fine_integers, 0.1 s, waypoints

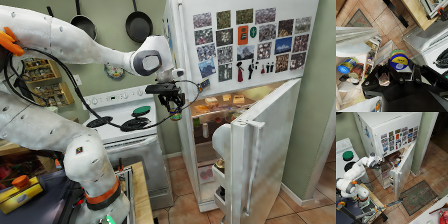R 389 140 197, 13 11 -99, -64 77 1, 64. Camera 200 -450 439, 23 90 -36, 94 -31 -16
38939,14011,19665,-10107,28043,974,6423

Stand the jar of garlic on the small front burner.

38140,17464,19826,-11185,27259,1133,2355
